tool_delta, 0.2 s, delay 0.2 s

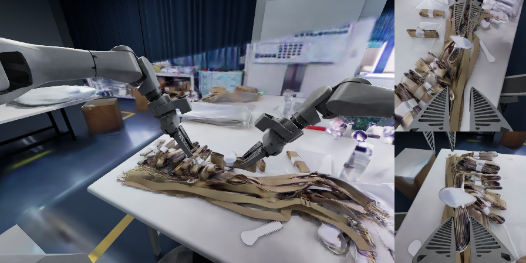R 188 409 523, -57 80 19, 31 -1 95, 32. L -32 360 537, 46 89 -2, -2 -2 -100, 46. Base. Camera 608, 0 46 89, 100 1 0

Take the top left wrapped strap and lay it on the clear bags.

R475540481487499517489 L485477496504504487501 B500500500
